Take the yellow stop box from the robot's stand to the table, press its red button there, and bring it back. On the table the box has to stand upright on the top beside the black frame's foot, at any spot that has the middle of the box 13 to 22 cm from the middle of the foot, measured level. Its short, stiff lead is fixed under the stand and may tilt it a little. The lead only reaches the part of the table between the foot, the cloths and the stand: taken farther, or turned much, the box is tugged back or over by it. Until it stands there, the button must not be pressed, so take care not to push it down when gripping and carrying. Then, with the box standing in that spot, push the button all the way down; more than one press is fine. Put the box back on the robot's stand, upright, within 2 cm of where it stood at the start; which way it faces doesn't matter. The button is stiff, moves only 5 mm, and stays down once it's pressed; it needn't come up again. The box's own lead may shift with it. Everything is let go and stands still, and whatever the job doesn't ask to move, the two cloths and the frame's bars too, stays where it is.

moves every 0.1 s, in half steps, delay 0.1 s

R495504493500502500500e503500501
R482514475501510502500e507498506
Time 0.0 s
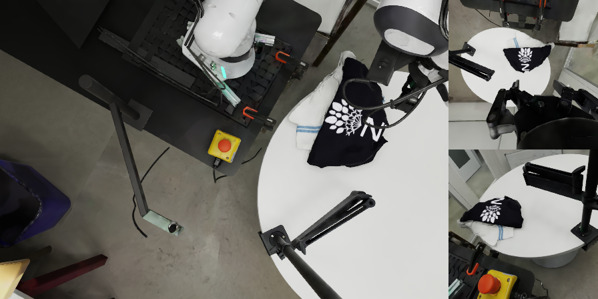C585 R605683302516599498540496591088e490590354

R461530445504524505500e516498511
R434550413505538507500e526496515
R405568389508552508500e536494517
R377582375508564509500e544492516
R352594373511574510500e551492512
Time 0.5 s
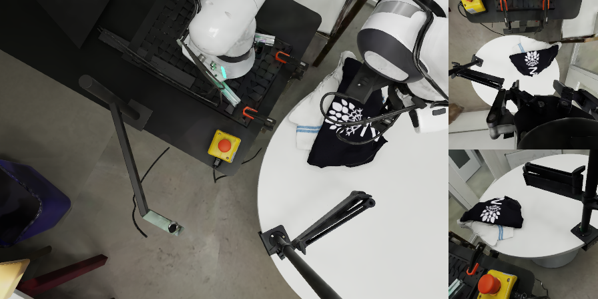C585 R594690290511599498556495582088e493589356

R327600379513582510500e556490508
R306604395513586510500e557492501
R292606419515590509500e555492496
R286604445515592509500e552492488
R287600473517594508500e549494483
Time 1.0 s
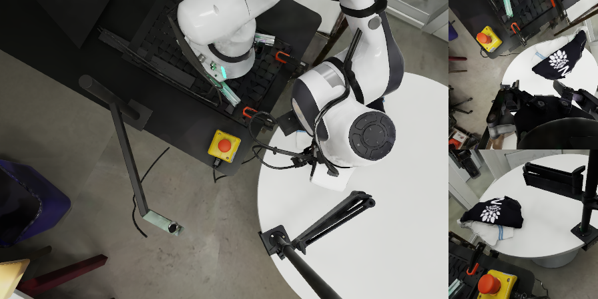C585 R558709269503600504590496543088e503588357

R298594497516592506500e542494477
R314586518515586504500e537494475
R336576535514580503500e530496474
R362564545512572503500e522496475
R394552547510562502500e517498479
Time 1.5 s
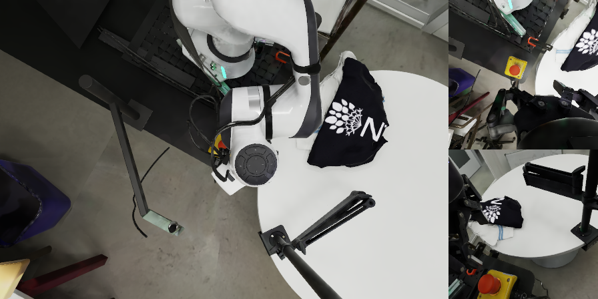C585 R519726270503599514600498490088e510586353

R424540540507550501500e511498484
R453526527504536500500e509500490
R478514514500522500500e504500494
R495506502498514501500
R503502497498510501500
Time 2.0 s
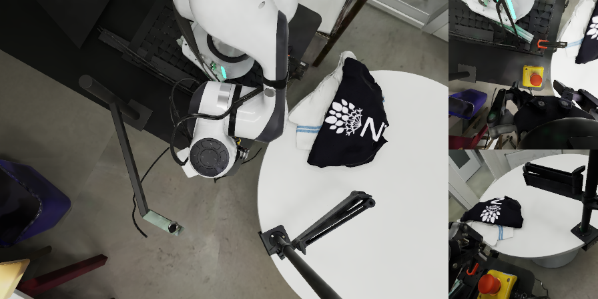C585 R506732276506598518594500467088e512586350

R505500496498508501500
R505500496497506499500
R505500496
hold
hold
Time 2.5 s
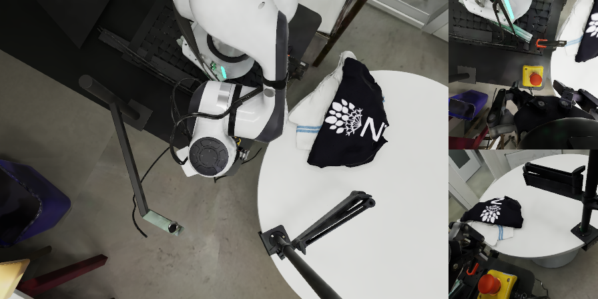C585 R506732276507598517594500465088e512586350

hold
hold
hold
hold
R500528496500502500500
R501558488500504500500
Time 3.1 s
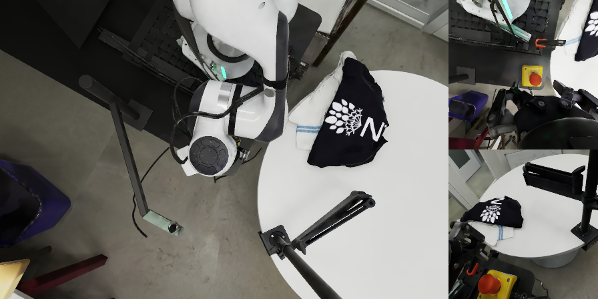C585 R506732276507598516593500463088e512586349

R501566488
R503576492
R504574494504502500500
R503566492
R505558491
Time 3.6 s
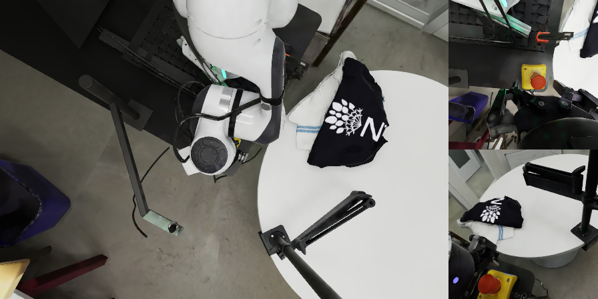C585 R506743275507599515592500460088e510586337

R504544489
R505536487
R505530487
R505526487
R506526489
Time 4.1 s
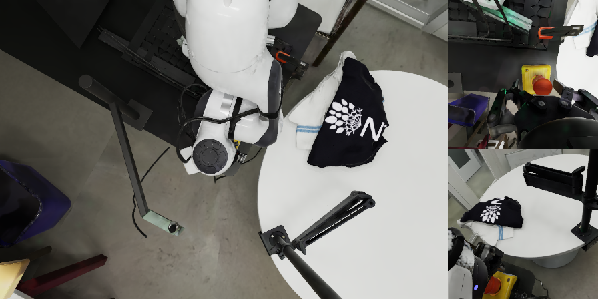C585 R506750276507599515591500459088e509588327

R506526489501494497500
R506526489501494497500
R504520489502494499500
R503516488502494499500
R503510488502494499500
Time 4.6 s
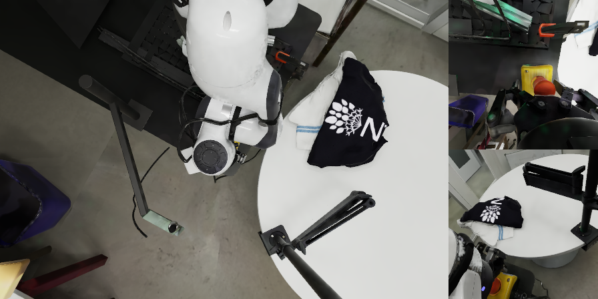C585 R506753276507599515591500458088e509589321

R503506488501494497500
R504504489501494497500
R504504489501494497500
R503504492502494499500
R502504495
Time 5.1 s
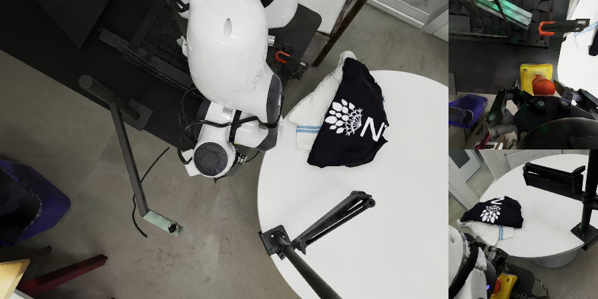C585 R506754274507599515591500459088e509590320

hold
hold
R497498503
R498498505
R500498504
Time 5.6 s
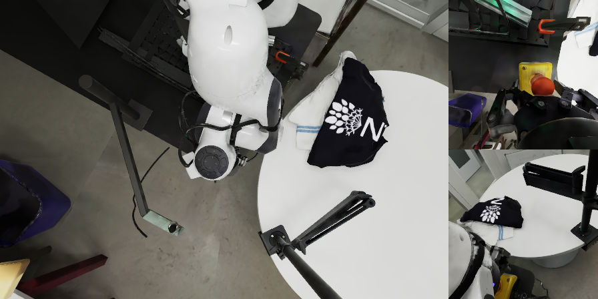C585 R507755273507599516592500461088e509590318

R500498504
R500498504
R500498504
R500498504
R500498504500500500460
R500498504500500500460
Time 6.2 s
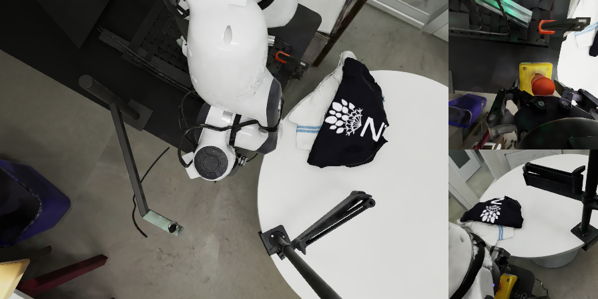C585 R507755274507598516592500460087e509590318

R500498504500500500460
R501498502500500500460
R501498502500500500460
R501498502500500500460
hold
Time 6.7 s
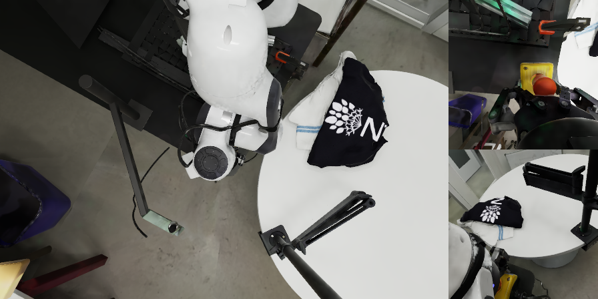C585 R507755274507598516592500460078e509590318

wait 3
R505476498
R512454493
R536450473
R558450453496506502490
R573460442495508502490
R583474435496510502490
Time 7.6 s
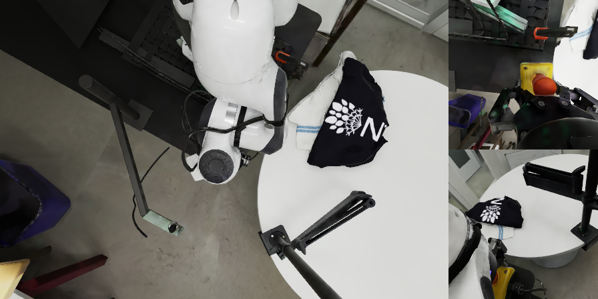C585 R511750273507598518592500462077e510589323

R588484431496512500490
R591492428497514499490
R573498437499512498490
R575504437499512498490
R580508432499514498490
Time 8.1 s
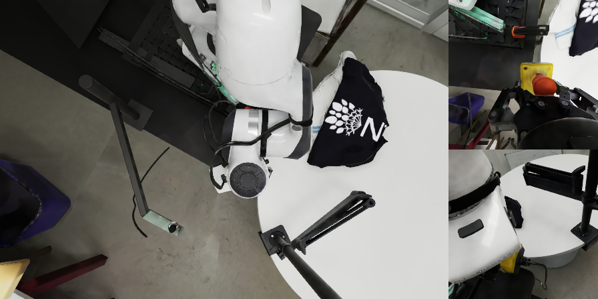C585 R524746265506598517592501460077e514589323

R591510428498516496490
R579510437500514496490
R581520436500514496490
R582530433500514496490
R589540428500514496490
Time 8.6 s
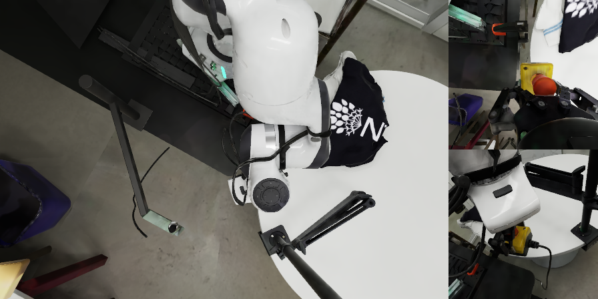C585 R535747257506598516590501457077e516591316

R577536438498512496490
R572552440498514496490
R567568442497514497490
R568582440497514497490
R557572446497512497490
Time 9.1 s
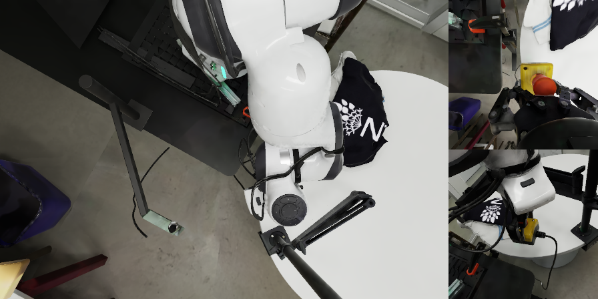C585 R546754251507598518589502454077e520597305

R549582452497512497490
R540592456495512498490
R535598461495512498490
R529580467495510498490
R525576472496510500490
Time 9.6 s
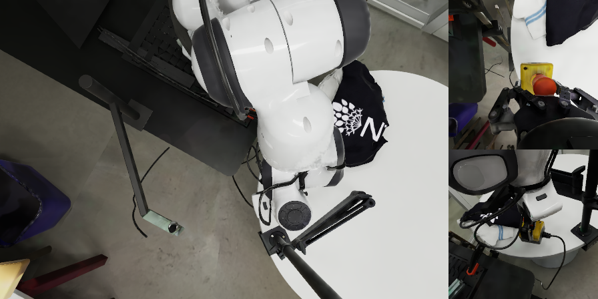C585 R551767247508598518587501451077e523605293

R518568472496508500490
R517562473496508500490
R514558477496508500490
R512550477496508500490
R511544480496506500490
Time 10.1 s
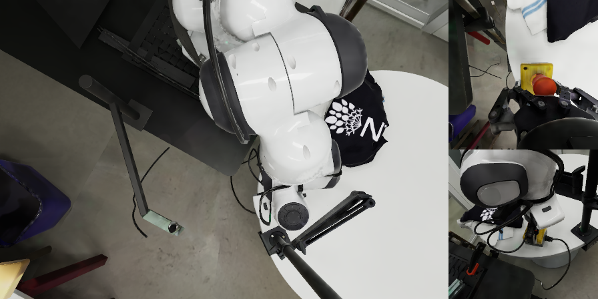C585 R553776246508598518587502451077e525612286

R511540480496506500490
R509538481494506501490
R509538481493506499490
R510538483494506501490
R509536485496506500490
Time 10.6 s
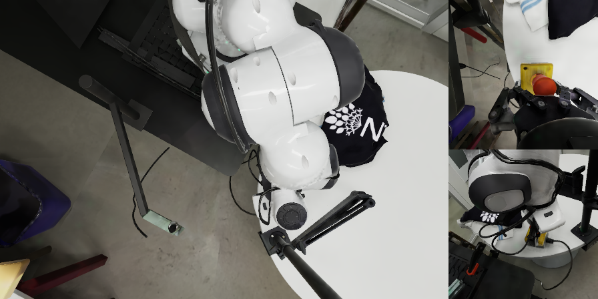C585 R553779246509598518587501450077e525615283

R508530483496506500490
R508524483496506500490
R508520483496506500490
R508518483496506500490
R508516488496504500490
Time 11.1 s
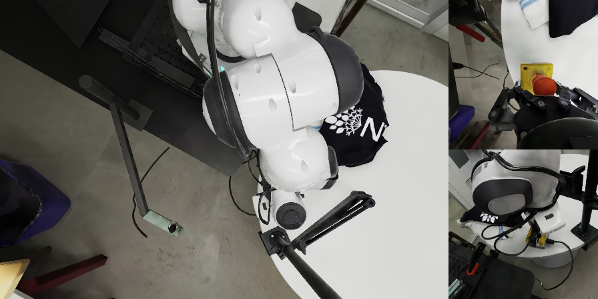C585 R553782245509598517586501450077e526617282

R505514491
R505508496
R504504498
R502504499
R500504500
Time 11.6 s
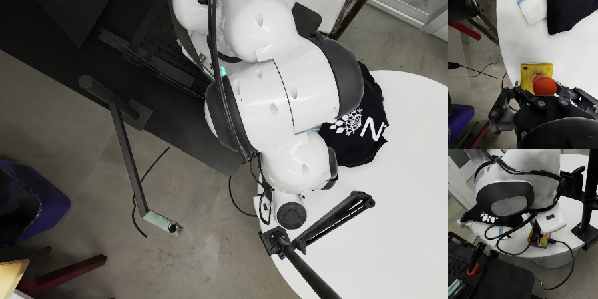C585 R554783244509598515586500449078e526619281

R500504500
R500504500
R501504502
R501504502
R501504502
R501504502
R501504502
R501504502500500500514
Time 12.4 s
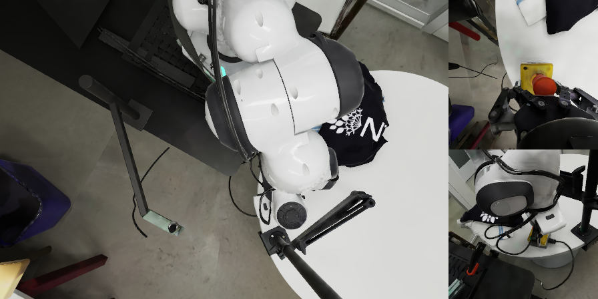C585 R554783244509598515585500448078e526619281

R501504502500500500511
R501504502500500500511
R501504502500500500510
R499504503
R500502504
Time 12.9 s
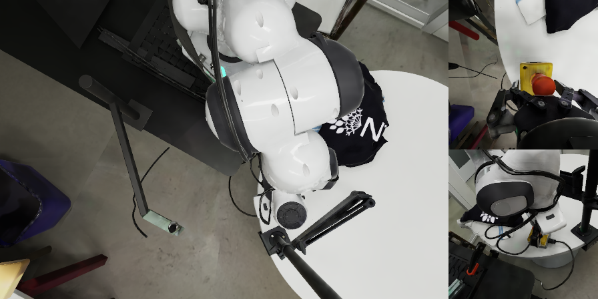C585 R554783243509598515585500448088e527619281

R500502504
R500502504
R500502504
R500502504
R500502504
R500502504
R500458504
R500412504
R507370516
R514332531
R509352535503500501460
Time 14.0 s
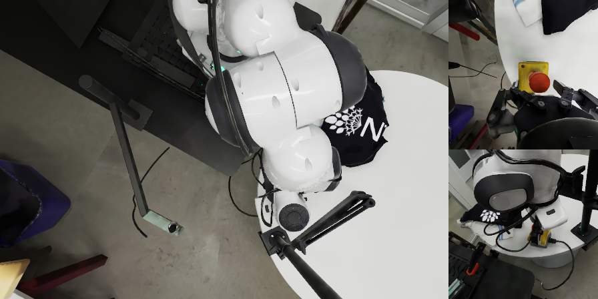C585 R555778242510599514585499448088e526616283

R500388539503500501460
R490430537503500501460
R484460533503500501460
R486472528504500500460
R488474523504500500460
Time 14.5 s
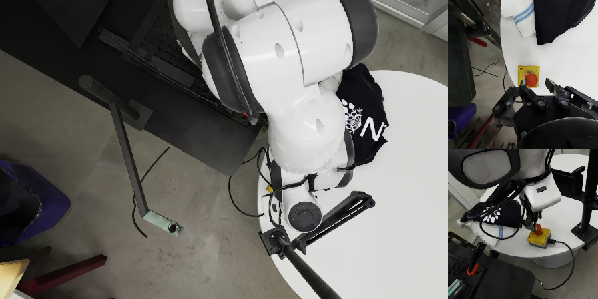C585 R557765244509599514586499448051e526606293

R491472515503500501460
R495476509502500499465
R497482503500500500475
R498490501500500500485
R499496498500500500495
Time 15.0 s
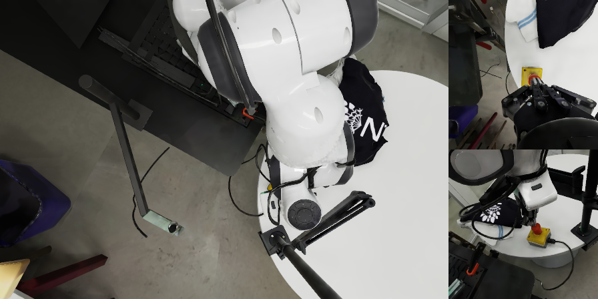C585 R556762247509598516586500448003e525603296

hold
R501504497
R501506497
R501506497
R501506497
R501506497
R501506497
R501506497
R501504497
R501504497
R500504496
R502502495
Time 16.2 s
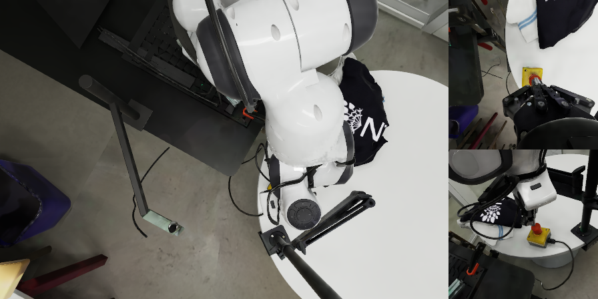C585 R556762247509598516586500448000e524603297

R501502493
R501500493
R500500496
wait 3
R499512498
R500524496
R500538496
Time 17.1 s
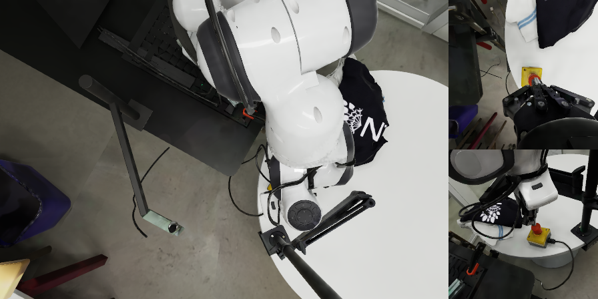C585 R556762247509598516586500448000e524603296

R499548494
R499548494
R498548496
R498552496
R498556496
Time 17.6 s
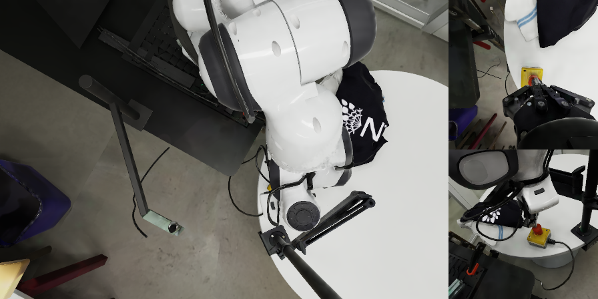C585 R556765247509598517586501448000e525605294

R498558496
R500500500
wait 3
R500492500
R500486500
R496484495500500500540
R492482492500500500540
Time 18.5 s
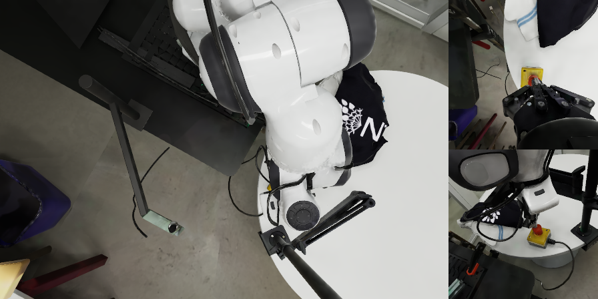C585 R556766246509598516586501448001e525606293

R488480488498500501540
R485478487498500501540
R484478489500500500540
R486480493500500500540
R488482499500500500540
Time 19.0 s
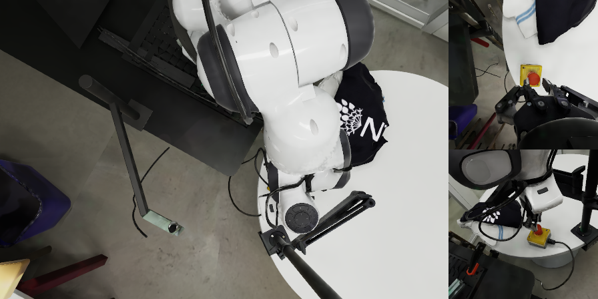C585 R556765244510598515585500448045e524605293

R491484504501498502538
R493484505503498501529
R493484505503498501519
R493484505503498501510
R495486502
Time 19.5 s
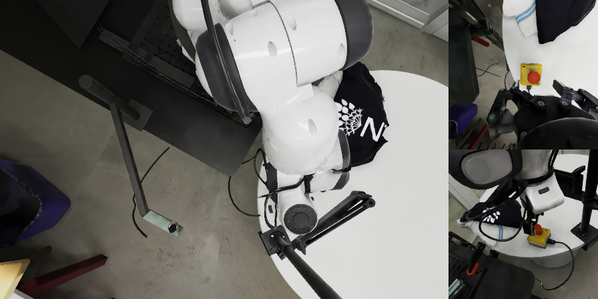C585 R555765243510598515585500447087e524605293

R495488504
R497494503
R498498505
R500502504
R500504504
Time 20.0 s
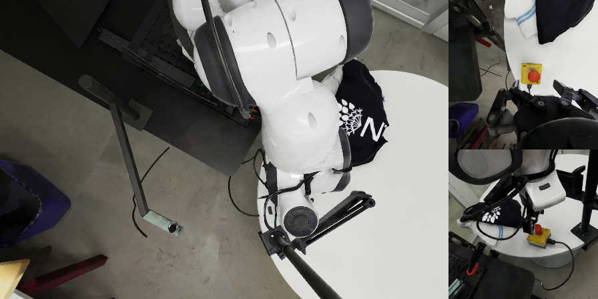C585 R554762243509598516585500447088e524604295

R500504504
R499502503
hold
hold
hold
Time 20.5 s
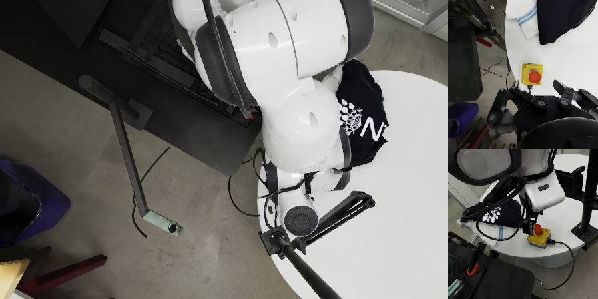C585 R554763244509598516586501448088e524604294

hold
R500532500497506499500
R501558502497510499500
R502566499497510499500
R504576498499512498500
R507576495499512498500
R510570489499512498500
R512564484499510498500
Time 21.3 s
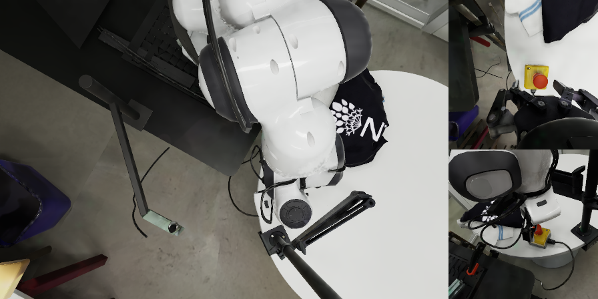C585 R553771246508598516585501447088e525609290

R514552481499510498500
R514546481499510498500
R512540482499510498500
R512538484499508498500
R512538484497508497500
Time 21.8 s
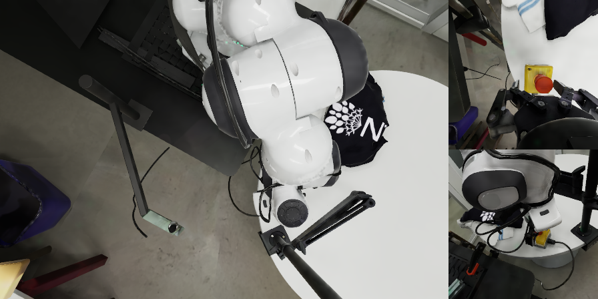C585 R553777246509598516584501446088e526613285

R512538484497508497500
R511536486497508499500
R511530486499508498500
R511524486499508498500
R511520486499508498500
